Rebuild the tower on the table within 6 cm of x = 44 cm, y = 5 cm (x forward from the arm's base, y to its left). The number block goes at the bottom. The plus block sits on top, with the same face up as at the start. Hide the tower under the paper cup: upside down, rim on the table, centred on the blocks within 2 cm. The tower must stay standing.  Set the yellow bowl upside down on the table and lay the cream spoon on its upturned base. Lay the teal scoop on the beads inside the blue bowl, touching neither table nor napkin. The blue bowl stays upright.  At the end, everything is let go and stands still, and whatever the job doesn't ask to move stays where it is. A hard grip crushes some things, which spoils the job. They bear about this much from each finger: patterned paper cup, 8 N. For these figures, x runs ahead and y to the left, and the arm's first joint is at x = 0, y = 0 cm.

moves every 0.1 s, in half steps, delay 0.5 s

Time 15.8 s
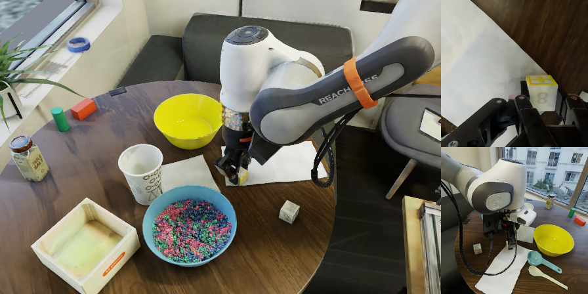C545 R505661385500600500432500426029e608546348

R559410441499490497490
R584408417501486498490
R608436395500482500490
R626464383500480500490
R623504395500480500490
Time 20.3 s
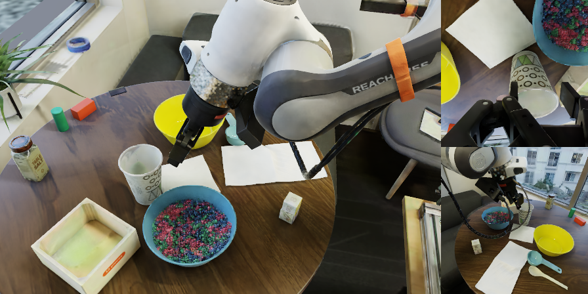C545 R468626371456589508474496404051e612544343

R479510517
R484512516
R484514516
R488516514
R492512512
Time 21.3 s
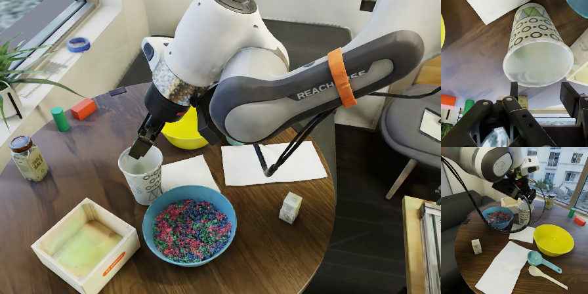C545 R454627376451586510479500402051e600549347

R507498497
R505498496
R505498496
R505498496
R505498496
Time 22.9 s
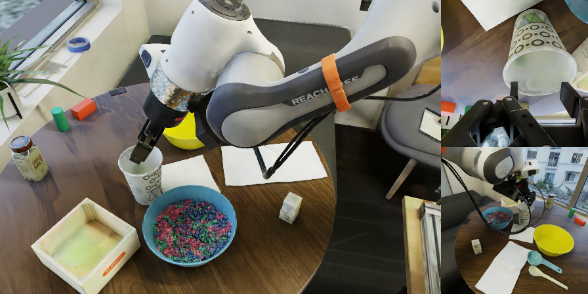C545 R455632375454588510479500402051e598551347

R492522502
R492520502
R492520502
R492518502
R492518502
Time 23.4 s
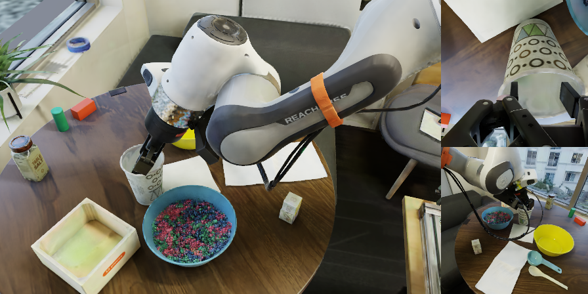C545 R454639375453588510479500402051e596552348

R492516502
R496516502
R499512502
R502510501
R502508501
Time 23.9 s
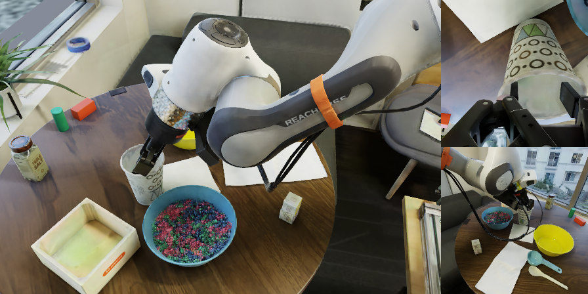C545 R453639375452587510480500402051e596552348

R502508501
R502506501
R502506501
R502506501
R502506501
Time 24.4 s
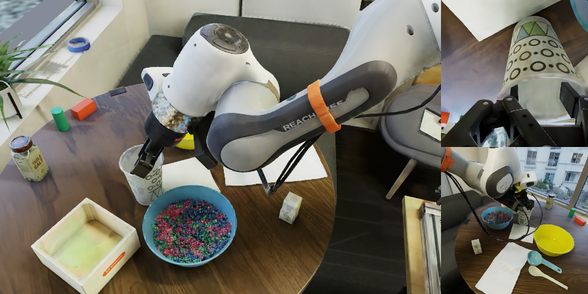C545 R453640375451586510480500402051e595553348

R502506501
R502504501
R502504501
R502504501
R502504501
R502504501
R502508501
R502512501
R502512501
R502512501
R502512501
R502512501
R502512501
R502512501
R502512501
R502512501
R503512502
R502512501
R502512501
R502512501
R502512501
R502494501
R502476501
R499440504
R497406508
R502360508501498496500
R508322503502496494500
R542320488504488481500
R573334475507480468500
R612378453511468449500
R638414437514462437500
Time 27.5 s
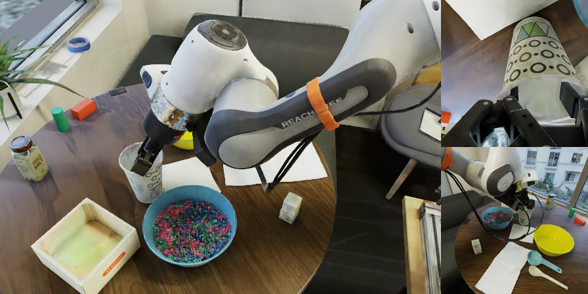C545 R452636376452587511479500402051e596552348

R650454419516456426500
R651476410517454422500
R645494398516452419500
R635504391516452419500
R617514382515452418500
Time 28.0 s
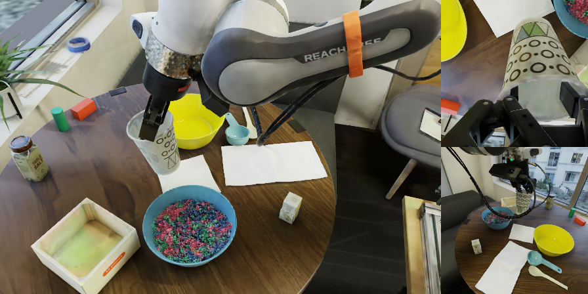C545 R467616373474596511489509401051e601549345

R605522375514454420500
R587530368513454421500
R578534364511456420500
R561544375510462429500
R547554385507468437500
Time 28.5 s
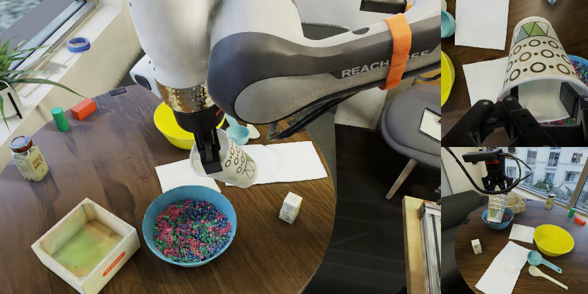C545 R496620354523595523523517404051e599550339

R530564414501476452500
R518568438498482464500
R505560465494490477500
R499548480493494485500
R493530488493496493500
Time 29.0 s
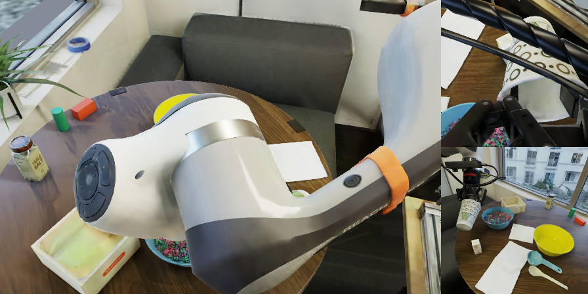C545 R514633330557570543552510415051e586559330

R491520489491496499500
R486512488490498500500
R488508489491498503500
R490502490491498503500
R490498490491498503500
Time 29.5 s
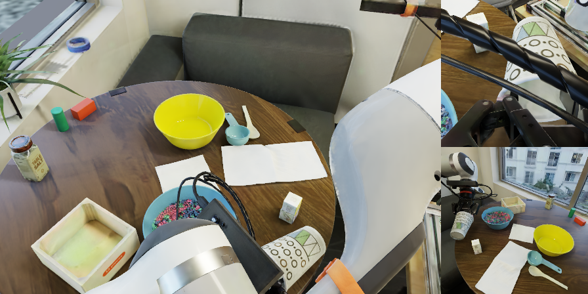C545 R518651323565558549559503419051e576569325

R491490492492498504500
R491490492492498504500
R491490492492498504500
R491490492492498504500
R491490492492498504500
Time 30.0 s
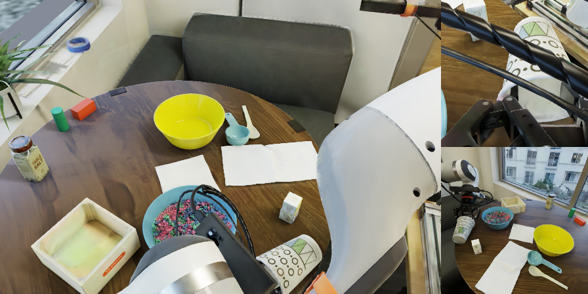C545 R518656323565558549559502419051e574572325

R491490492492498504500
R494490491493500503500
R498488496494500501500
R501488498
R503490499
R506492499
R507494497
R507496497
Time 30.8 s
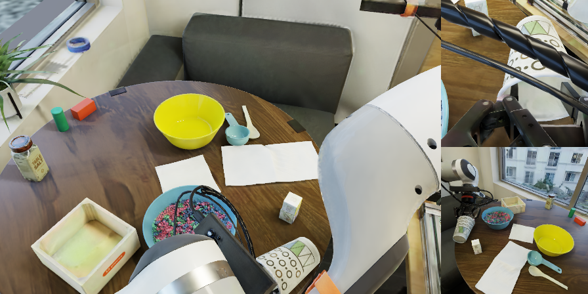C545 R516656322563561548560502420051e574571325

R507498497
R507498497
R506498499
R506498499
R504498501
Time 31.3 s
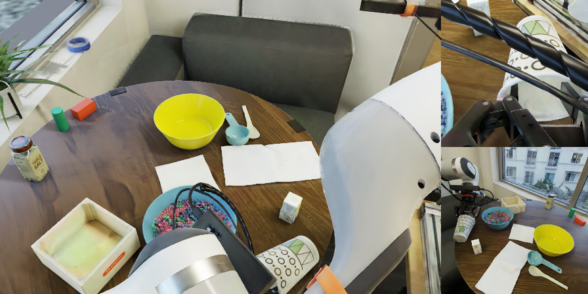C545 R516655322563561548560501420051e575571325

hold
hold
hold
hold
R500500500500500500491
R500500500500500500491
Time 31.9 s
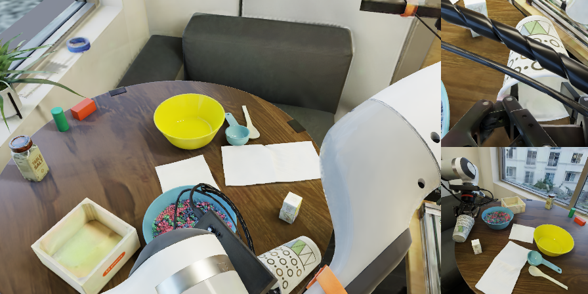C545 R517654321564561547560500420051e575571325

R500500500500500500493
hold
hold
hold
hold
hold
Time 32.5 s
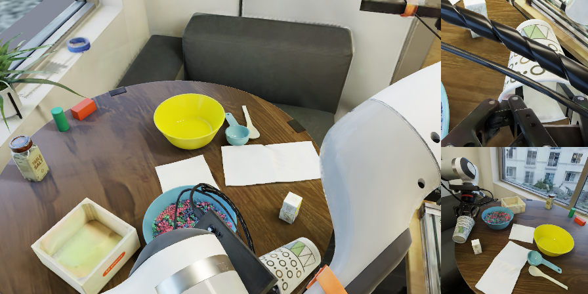C545 R517654321564561547560500420041e575571325

hold
R492498494
R483496489
R468478476498500503500
R453464466495500507500
R445434467486500517500
R443408470479500527500
R452384496466500542500
R462366517456498557500
R477376545448498569500
R498392564444498575500
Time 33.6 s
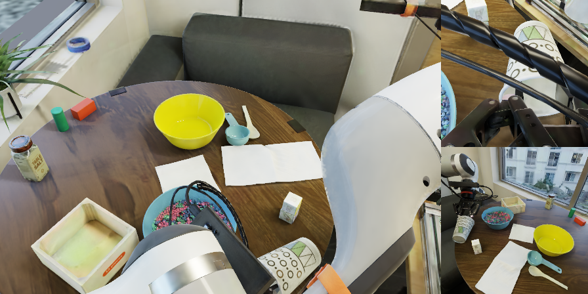C545 R513649318561564546560501420041e577569326

R523434566444498578500
R542472563447498580500
R569520547450498577500
R598568538452498574500
R625626523452498567500
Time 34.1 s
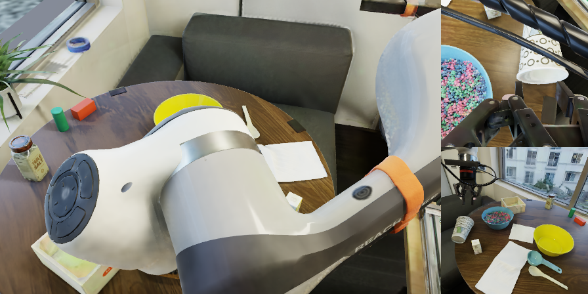C545 R502626320535591523558498419041e593556331

R650676515453498562500
R662712504456498554500
R666728497459500549500
R654708494472500534500
R623654494482500526500
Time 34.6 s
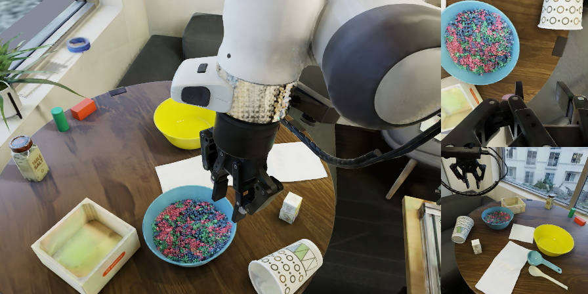C545 R497607326476596484559502420041e631540337

R568566493493498522500
R526510494500496517500
R505488496504496512500
R497486498506496509500
R496490499507496507500
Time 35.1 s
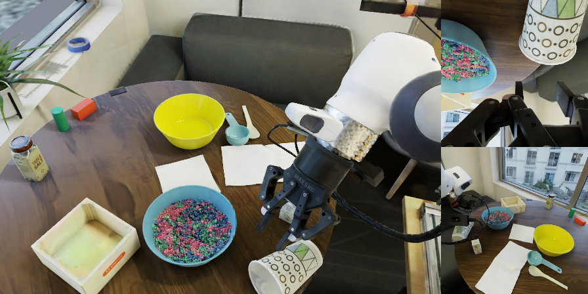C545 R518638326448575459558496419041e656541342

R496494502507496507500
R496496502505498506500
hold
hold
hold
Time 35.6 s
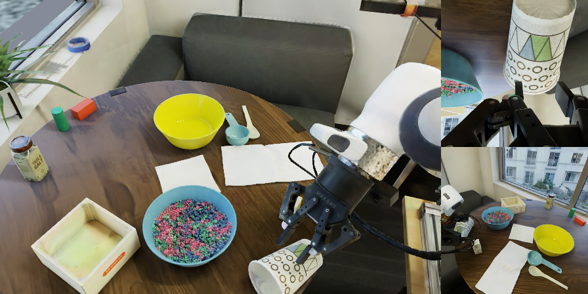C545 R522640325444571457559497419041e660543347

hold
hold
R503508499500500500525
R506518499500500500525
R507536497501502498522
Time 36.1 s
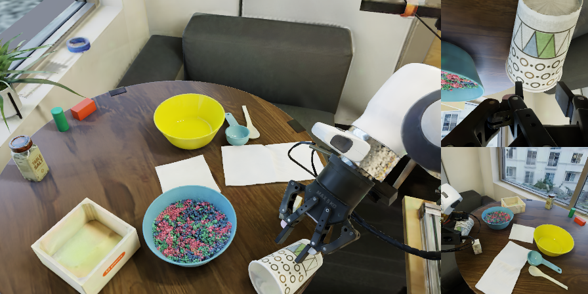C545 R522639325443571458560500420041e660543347

R507550497501502498513
R503560499
R497566501
R493558503
R491548503
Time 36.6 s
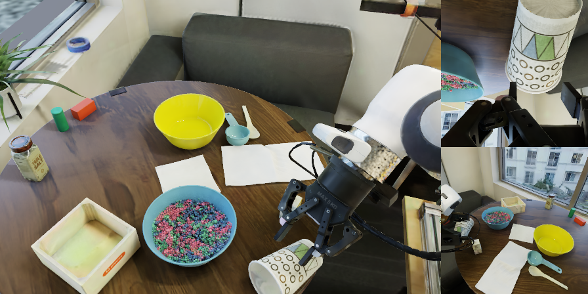C545 R522641325442570458559500419062e659543348

R485532504
R483522503
R481512504
R482510505
R484510506
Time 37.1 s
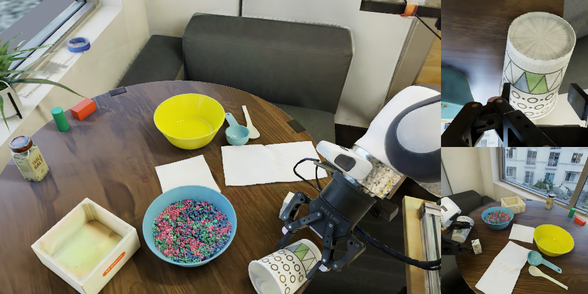C545 R525650324442570458559500419066e655542351

R484510506
R484510506
R485510504
R489508502
R494508501
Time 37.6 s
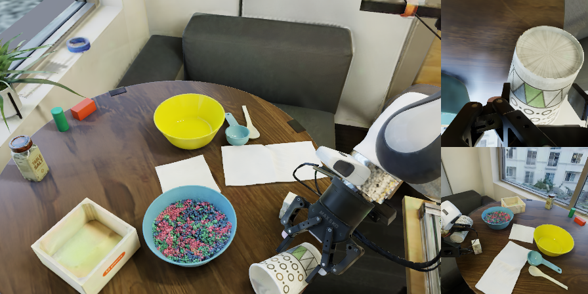C545 R525652324442570458559500419066e652542351

R499508502
R504506501
R506506502
R507506500
R507506500
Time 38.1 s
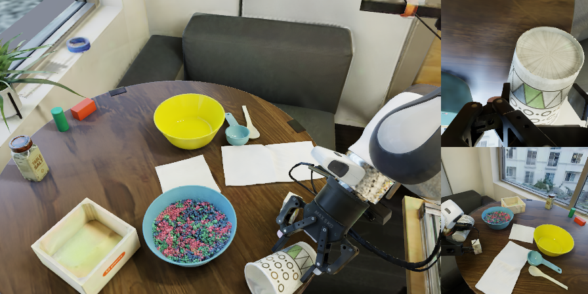C545 R522652325442570459559501419066e650541350

R507506500
R507506500
R507506500
R507506500
R507510500
R507514500
R507514500
R507514500
R507514500
R507512500
R507512500
R507512500
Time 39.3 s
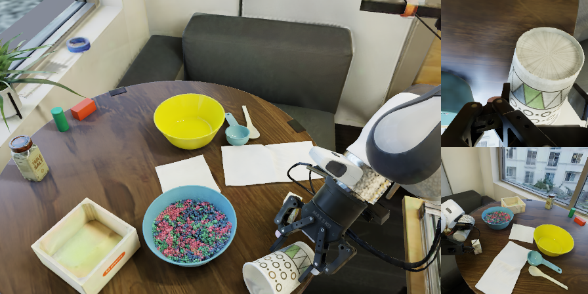C545 R522652325442570459559501419066e649541350

R507512500
R507512500
R507512500
R507512500
R507512500
R507512500
R507512500
R507494500
R507476500
R507448500506498492500
R507420500510498490500
R509396497521494480500
R515382496531490473500
R515384506546488461500
R518396517558488455500
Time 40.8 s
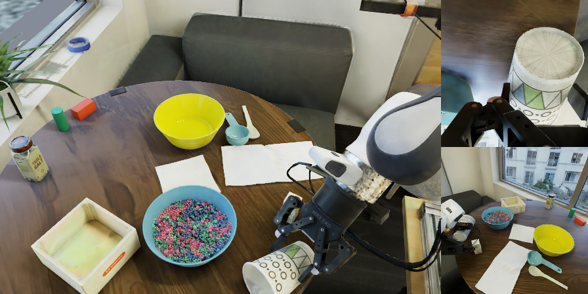C545 R522652325444572460559501419066e651541348

R515410527564490449500
R513420533568490447500
R508430542571490446500
R501436549572490445500
R498442557572490445500
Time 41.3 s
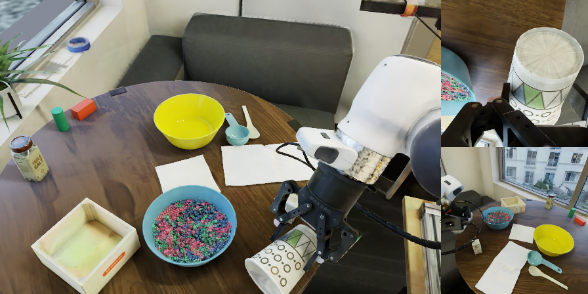C545 R523637324463589472569506428066e656541338

R493446563573490446500
R494452573572490448500
R495454579573490450500
R496464591570492454500
R499470601568492457500
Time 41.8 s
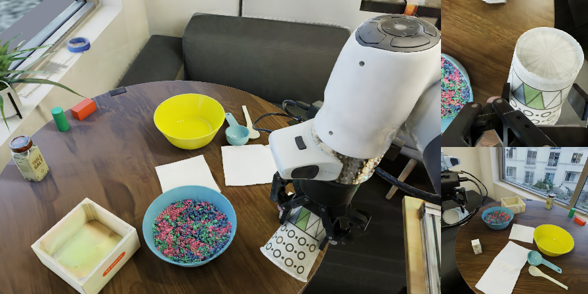C545 R527628329498599511581508441066e646541330

R499480604560494466500
R502484600551496475500
R502480582539498485500
R503472563529500493500
R502460540521502502500
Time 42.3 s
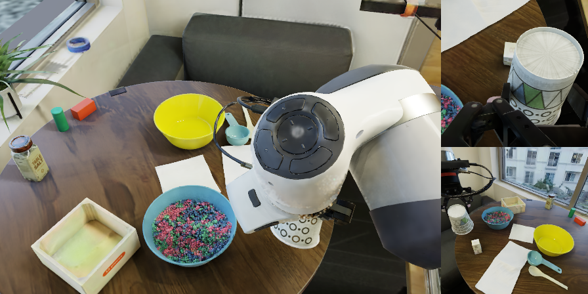C545 R529627342527581551590498455066e625541332

R502454528517504507500
R501450520513504509500
R502450518513504509500
R502450518513504509500
R502450518513504509500
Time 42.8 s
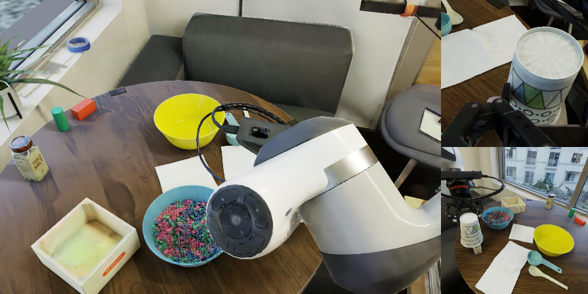C545 R529632355536565566591492459066e613543334

R503456514510504510500
R504468508509502508500
R505482503505502506500
R504496501
R504504501
